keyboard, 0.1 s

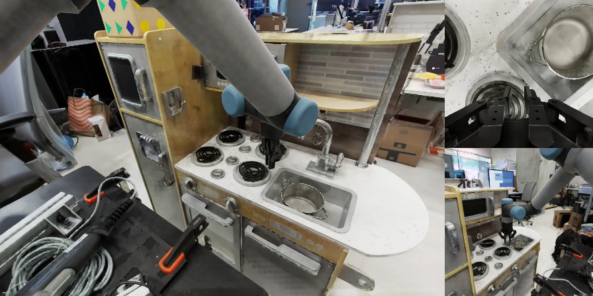R 134 437 576, 1 100 -1, 20 -1 -98, 18. Camera 571, -3 54 84, 100 5 0

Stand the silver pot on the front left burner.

> d3 s2 q1
